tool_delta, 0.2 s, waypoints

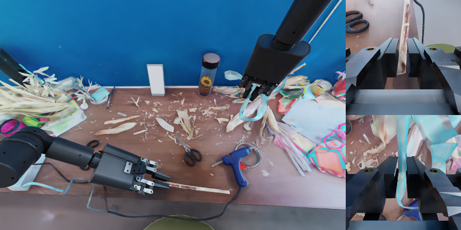R 239 374 323, 10 98 18, 88 0 -47, 10. L -46 485 77, 76 63 -14, -8 -12 -99, 10. Camera 541, -3 83 55, 100 4 0

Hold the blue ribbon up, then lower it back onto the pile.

R500500500500500500496 L489498508500500501496
